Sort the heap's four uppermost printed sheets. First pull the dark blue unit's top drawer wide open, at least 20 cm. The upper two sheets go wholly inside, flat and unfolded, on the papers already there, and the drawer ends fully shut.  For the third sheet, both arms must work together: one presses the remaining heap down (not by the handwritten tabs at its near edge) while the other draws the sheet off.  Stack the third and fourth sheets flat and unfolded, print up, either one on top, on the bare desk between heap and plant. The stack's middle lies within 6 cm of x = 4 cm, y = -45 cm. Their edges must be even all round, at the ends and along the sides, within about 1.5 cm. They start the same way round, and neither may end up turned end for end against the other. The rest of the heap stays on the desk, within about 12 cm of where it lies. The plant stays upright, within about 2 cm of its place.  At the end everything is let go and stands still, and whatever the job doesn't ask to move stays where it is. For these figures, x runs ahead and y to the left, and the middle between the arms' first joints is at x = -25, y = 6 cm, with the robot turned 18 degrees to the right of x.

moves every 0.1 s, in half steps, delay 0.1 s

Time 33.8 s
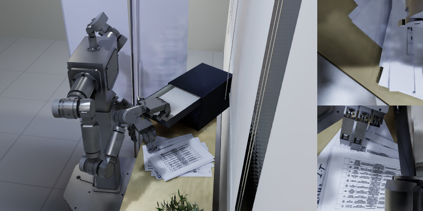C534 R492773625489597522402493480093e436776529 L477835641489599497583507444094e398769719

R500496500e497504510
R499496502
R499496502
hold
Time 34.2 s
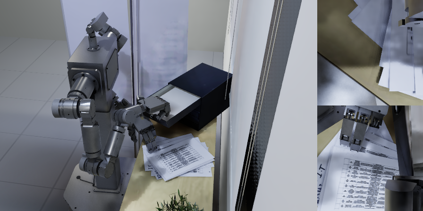C534 R492772626489597522402494480093e436777530 L477835641489599497583507444094e398769719

hold
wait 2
R505498498500502500500e499500502
R521496496504508497500e499500502
R540492495508512493500e497500496
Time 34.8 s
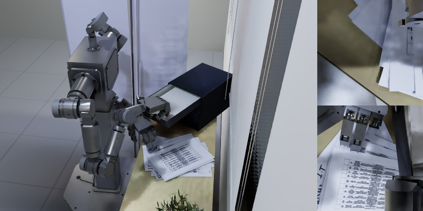C534 R493771626490597523402494482094e436777530 L477835641489599497583507444094e398769719

R560488490510516490500e498498495
R575484485514520487500e498498495
R584480481515520481500e498498492
R586476477514518478500e498498492
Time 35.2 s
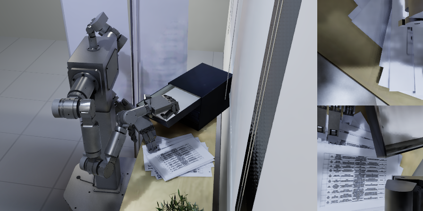C534 R508767624503594535400505495094e435776530 L477835641489599497583507444094e398769719

R584476473514516476500e498498492
R579478473510512474500e499496490
R569484475505506471500e499496490
R558492478501500473500e497496489
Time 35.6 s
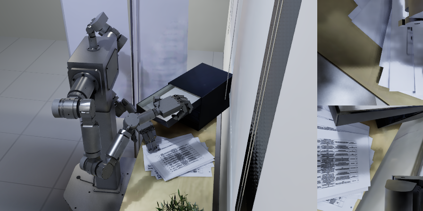C534 R524763619523588543403523505094e435776528 L477835641489599497583507444094e398769719

R547506481495494476500e497496489
R537522484492490482500e496496491
R526538487486486488500e496498491
R518552485482484492500e496496491
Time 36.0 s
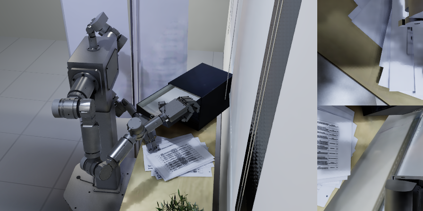C534 R532767616531586541406535497094e434775526 L477835641489599497583507444094e398769719

R510564483480484498500e496496491
R508574477477486503500e496496491
R505574475480488507500e497498494
R500568475482490508500e497498494
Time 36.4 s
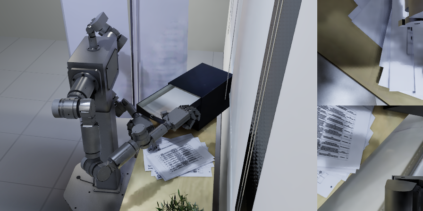C534 R534782611526592530407533482095e433775524 L477835641489599497583507444094e398769719

R497558477487492511500e498496492
R499546481487496507500e498498495
R501528487491498504500e499500497
R501510494e498500499
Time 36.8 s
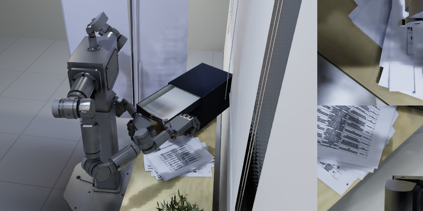C534 R534791607519595525406525476094e433774523 L477835641489599497583507444094e398769719

hold
hold
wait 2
R500506504499498502500e502502505
R501524514496494507500e510504519
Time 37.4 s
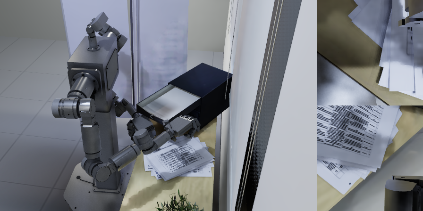C534 R533792607518596523406524475094e434775525 L477835641489599497583507444094e398769719

R502546524491490516500e521506537
R500564532488486525500e530506553
R497576530484486532500e534504562
R490578526484490537500e535500565
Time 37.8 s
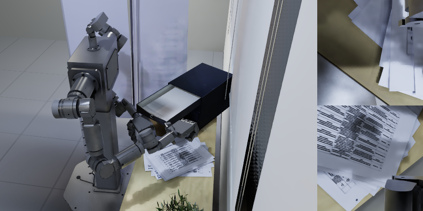C534 R533805613498599517406504465094e438775533 L477835641489599497583507444094e398769719

R487574520482494536500e530498560
R483558514484496532500e525496550
R489534508489498519500e516496532
R496512503496498507500e507498513
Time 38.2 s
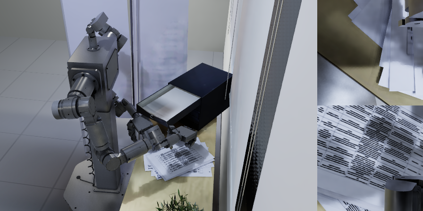C534 R529818616476597506409479463094e443775542 L477835641489599497583507444094e398769719

hold
hold
hold
hold
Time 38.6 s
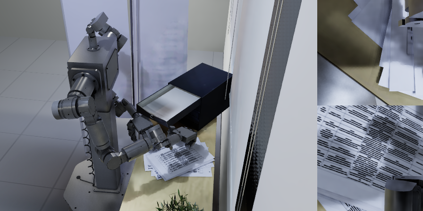C534 R530818616475597505410479463094e444775544 L477835641489599497583507444094e398769719

R503510502 L499504502
R508520507 L501506503
R504514505 L502504501
R505512503 L501504503
R505518503 L499506502
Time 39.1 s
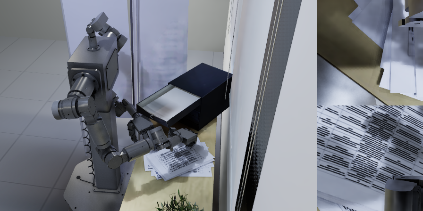C534 R531821616475597505410479463095e445774544 L478835641489599497583507444094e399769719

R504516505 L499506502
R504514505 L501504503
R505514503 L501504503
R503512502 L499506502
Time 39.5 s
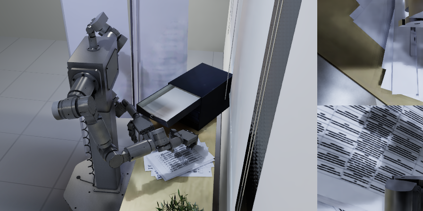C534 R532825617475597505410479463095e447773545 L478836642489599496583507444094e399770719

R503510502 L499504502
R503510504
R503510504
R503508502
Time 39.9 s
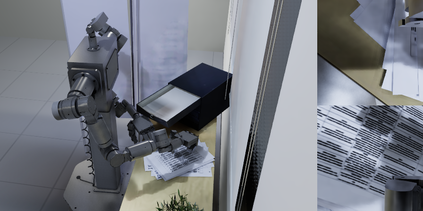C534 R532827617475597505410479463095e448773546 L478836642489599496583507444094e399770719

R503508502
R503506502
R501506503
R502506501
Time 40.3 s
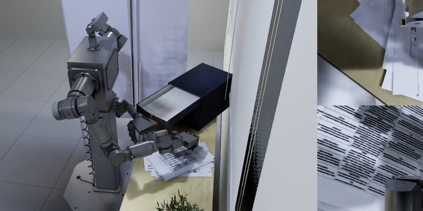C534 R533829618475597505410479463095e448772547 L478836642489599496583507444094e399770719

R502506501
R502504501
R499504502
R500504500
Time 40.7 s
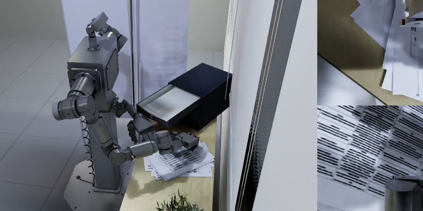C534 R533830618475597505410479463095e449772547 L478836642489599496583507444094e399770719

R500506500
R500504500
R501504503
R502504501
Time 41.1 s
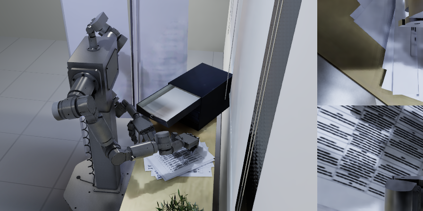C534 R534831618475597505410479463094e449772548 L478836642489599496583507444094e399770719

R500504500
R500504500
R500504500
R499506502
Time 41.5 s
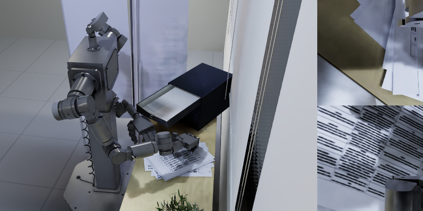C534 R534831618475597505410479463094e449772548 L478836642489599496583507444094e399770719

R500504500
hold
hold
hold
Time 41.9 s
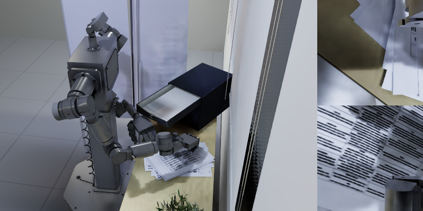C534 R534832618475597506410479463094e449772548 L478836642489599496583507444094e399770719

R498500499
R498498499
R490498494
R481500489
R474502485
R474502485
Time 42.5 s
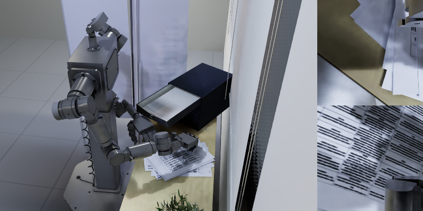C534 R531831617475597507409479463094e446774547 L478836642489599496583507444094e399770719

R476502486
R476500486
R474500485
R474502485
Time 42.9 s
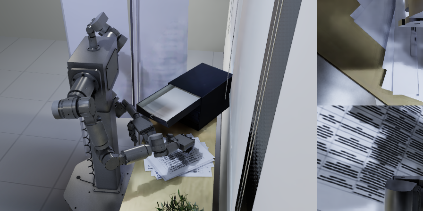C534 R526831614475597507409479463094e441776543 L478836642489599496583507444094e399770719

R474502485
R474500485
R474500485
R476500486
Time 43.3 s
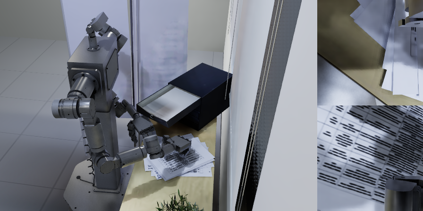C534 R521831611475597507409479463094e435778540 L478836642489599496583507444094e399770719

R476500486
R474500485
R473500487
R473502487
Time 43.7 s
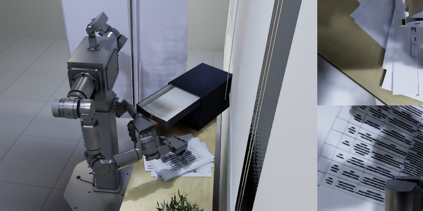C534 R515831609475597506410479463094e430780537 L478836642489599496583507444094e399770719

R476500486
R476500486
R484500491
R486500492
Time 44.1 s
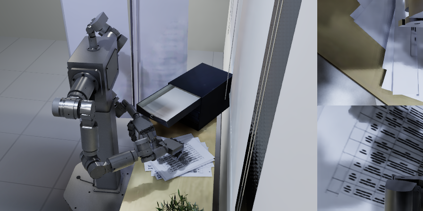C534 R511831606475597506410479462094e425781535 L478836642489599496583507444094e399770719

R484498491
R482500492
R483500493
R486500492
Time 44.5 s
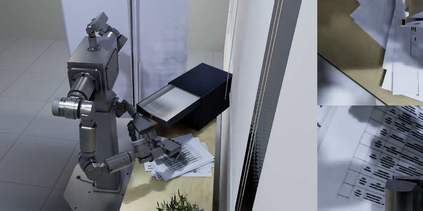C534 R508831605475597506410479462094e422781533 L478836642489599496583507444094e399770719

R486500492
R487498495
R489498496
R491500495
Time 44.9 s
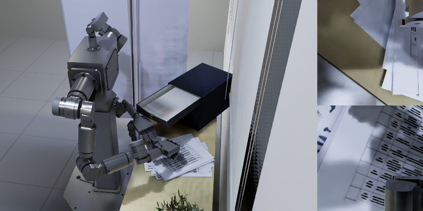C534 R505831603475597506410479462095e420781532 L478836642489599496583507444094e399770719

R491500495
R490498497
R490500497
R493500496
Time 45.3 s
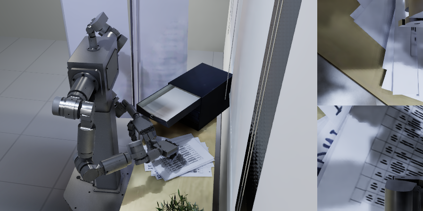C534 R504831602475597506410479463095e418781531 L478836642489599496583507444094e399770719

R495498497
R494498499
R494500499
R495500497
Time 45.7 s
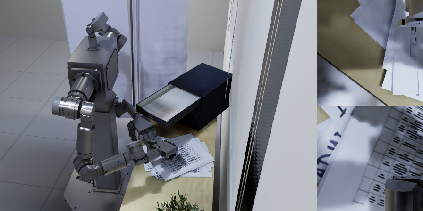C534 R503831602475597506410479463096e417781531 L478836642489599496583507444094e399770719

R495498497
R494498499
R496500500
R495500497
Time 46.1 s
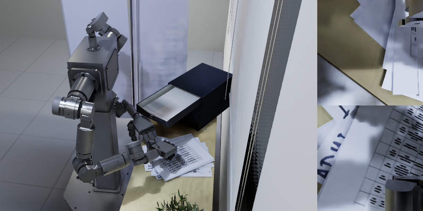C534 R502831601475597506410479463096e416781530 L478836642489599496583507444094e399770719

R495498497
R494498499
R494500499
R494500499
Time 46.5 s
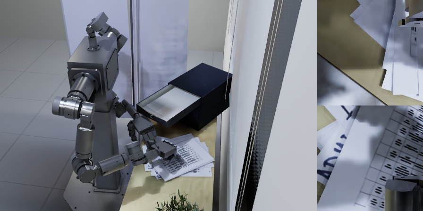C534 R501831601475597506410479463096e415781530 L478836642489599496583507444094e399770719

R496498500
hold
hold
hold
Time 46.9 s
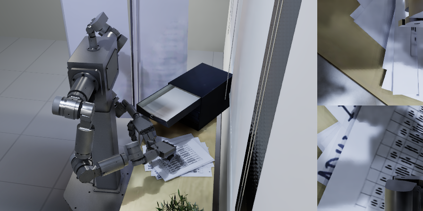C534 R501831601475597506410479463096e415781530 L478836642489599496583507444094e399770719

hold
R505490503 L500504500
R509480505 L500508500
R514480508 L500504500
R516484509
R520490509
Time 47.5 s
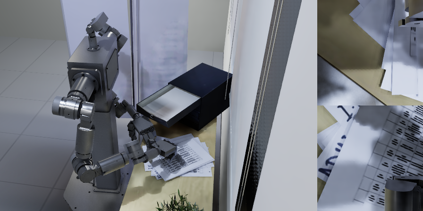C534 R503828601475597506410479463096e417781530 L478837641489599495583506444094e400770719

R522494510
R524496511
R525498512
R525500512
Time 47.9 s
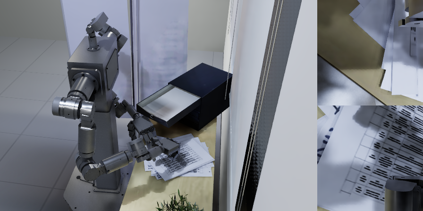C534 R508827603475597505410478463096e421781533 L478837641489599496583506444094e400770719

R525500512
R525498512
R525498512
R524500514
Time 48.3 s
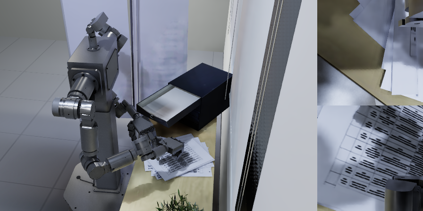C534 R513828605475597505410478463096e427780535 L478837642489599496583506444094e400770719

R524498514
R525498512
R527498513
R527498513
